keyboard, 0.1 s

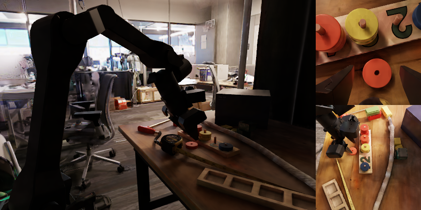R 92 208 558, 43 90 10, 27 -3 -96, 47. Camera 249, 0 21 98, 100 2 0

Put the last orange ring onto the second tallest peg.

> f1 s1
